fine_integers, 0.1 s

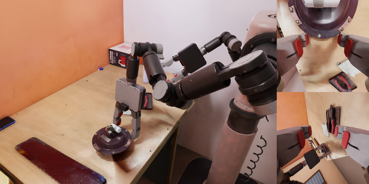R 481 -7 170, 63 53 -57, -59 -16 -79, 90. L 473 369 37, 3 14 -99, 99 -16 1, 106. Camera 9 976 752, 46 -71 -54, -84 -55 1
48107,-691,16989,-18583,11808,-3445,8952,47303,36933,3714,-23279,-19756,-1742,10600

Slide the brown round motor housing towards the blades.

48101,-706,16990,-18582,11809,-3444,8925,47222,40342,3502,-23135,-19768,-1607,10595
